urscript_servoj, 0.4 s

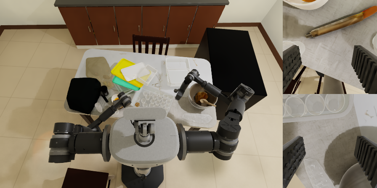R joints -34 53 24 -90 64 87 -13, 492 -318 151, 4 7 -100, 87 -49 0, 57. L joints -100 -97 145 -102 5 111 -70, 433 172 91, 14 6 -99, 30 -95 -1, 57. Camera -179 15 1399, 49 -1 -87, -2 -100 0
servoj([-0.5961, 0.9259, 0.4213, -1.5768, 1.1232, 1.5246, -0.2339]) # right
rq_move(74) # right
servoj([-1.7405, -1.6967, 2.5238, -1.7829, 0.0950, 1.9455, -1.2264]) # left
rq_move(75) # left

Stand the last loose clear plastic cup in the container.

rq_move(73) # right
servoj([-1.6178, -1.6292, 2.4890, -1.9520, 0.2194, 1.9989, -1.3805]) # left
rq_move(77) # left
